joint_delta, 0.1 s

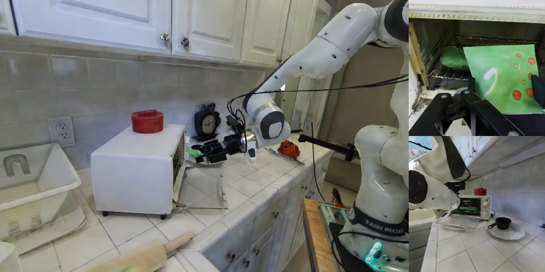R joints 19 -1 -27 -148 132 133 25, 576 28 139, 85 44 -30, 46 -89 -1, 66. Camera 348 647 435, 29 -90 -31, -94 -33 6

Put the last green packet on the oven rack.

R523533524514620499444460
